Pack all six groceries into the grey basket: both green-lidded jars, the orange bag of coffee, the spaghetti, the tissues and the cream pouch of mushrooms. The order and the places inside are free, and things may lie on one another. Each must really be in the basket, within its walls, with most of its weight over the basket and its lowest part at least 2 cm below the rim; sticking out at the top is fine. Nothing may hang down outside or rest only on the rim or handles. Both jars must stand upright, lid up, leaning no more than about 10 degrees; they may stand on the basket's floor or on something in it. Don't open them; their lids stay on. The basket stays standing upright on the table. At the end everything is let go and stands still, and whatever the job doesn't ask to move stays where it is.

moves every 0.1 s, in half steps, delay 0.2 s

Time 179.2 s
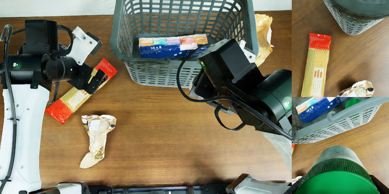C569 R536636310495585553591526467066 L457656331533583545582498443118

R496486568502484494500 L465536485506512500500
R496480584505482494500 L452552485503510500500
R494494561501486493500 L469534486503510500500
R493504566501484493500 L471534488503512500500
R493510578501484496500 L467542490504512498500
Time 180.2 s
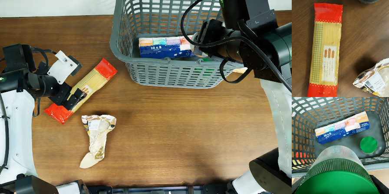C569 R536626334488579561595526485066 L440675327531586541579501438118

R492544570494486495500 L471552488497510497500
R490554566491486495500 L475550489500510497500
R489558567493484496500 L471552491501510498500
R491566580493484496500 L461566484500508497500
R494560561493488496500 L475550486498508496500
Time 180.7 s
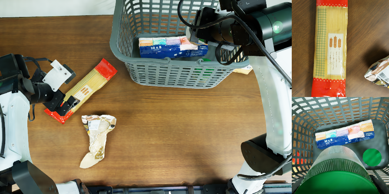C569 R535631346485579559597524493066 L431686326530587539577502436118

R493570557490488496500 L481544489498508496500
R493574557488486495500 L478540492503508497500
R494596564482486493500 L471552488501506496500
R495588554483490496500 L482540487500506494500
R493586544486488495500 L497522492501506496500
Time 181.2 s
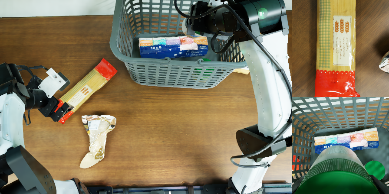C569 R534639356483580557598521499066 L424695324530588537575502434118

R491578540487488497500 L505506497504504495500
R493598542483486496500 L507504495502502494500
R495594536481490494500 L507504495502502494500
R492602527480490493500 L505502497502502494500
R488604516477490493500 L504502498
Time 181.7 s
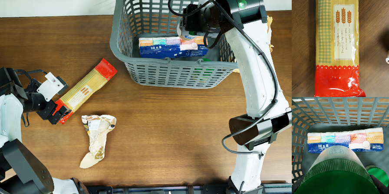C569 R532651364483585550598517505066 L422699323530589535574502433118

R483616514475488492500
R487604512477490493500
R482608500475490492500
R475610489474490490500
R469620481472488489500
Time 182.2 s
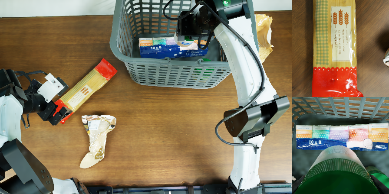C569 R531664366485590541599513509066 L423699322533587536574501432118

R476602487475490492500
R483606486477492490500
R489612482478494486500
R487616478478494486500
R490614481481496486500
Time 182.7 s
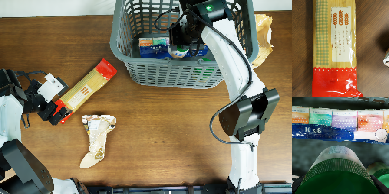C569 R526677363487594531599509514066 L423699323533587536574501432118

R499608486483498486500
R506604487485500487500
R508590488486500488500
R506582490488500489500
R505574491489500491500
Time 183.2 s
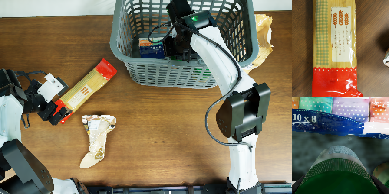C569 R524690361491596525599505516066 L423699323533587536574501432118

R506572490488500492500
R508572488488500492500
R508570491490500494500
R508570491490500494500
R508566488490500494500
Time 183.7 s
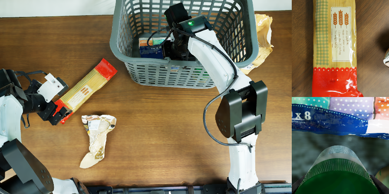C569 R524695361493597525599503516066 L423699323533587536574501432118

R508564488488500492500
R508558488488500492500
R506552490490500494500
R506550490488500495500
R506550490488500495500
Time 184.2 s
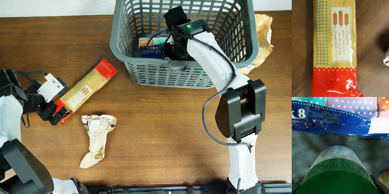C569 R524699361494597525599502516066 L423699323533587536574501432118

R506550490488500495500
R506550490490500496500
R506542490491500495500
R504526493494500498500
R501508498
R503500500
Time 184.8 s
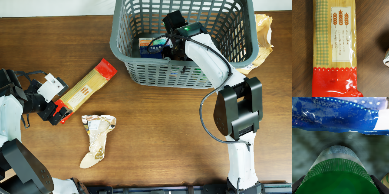C569 R525704359495598520599501516066 L423699323533587536574500432118

hold
hold
R502500501500500500522 L502528507
R500500500500500500522 L505558515500502503500
R502500501500500500513 L511562509
L516558506
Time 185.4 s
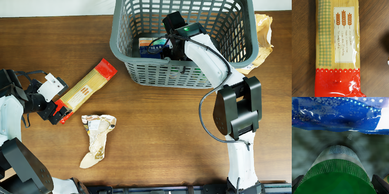C569 R525705359496598520599501516081 L422701324532587538574503433118

L519546514
L521544516
L521540510
L519532509
L518524507
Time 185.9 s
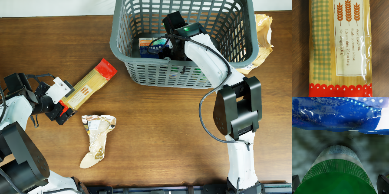C569 R525705359496598520599501517088 L423713327531587538573503432118

L516520506
L515518508
L515516508
L515516508
L514516505
